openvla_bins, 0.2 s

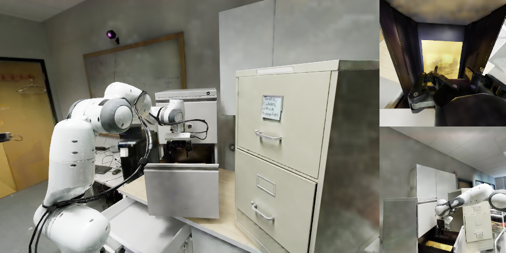R -58 182 1097, 4 95 30, -99 1 12, 83. Camera 738, -5 -97 -24

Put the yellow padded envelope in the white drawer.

134 155 140 128 128 128 255
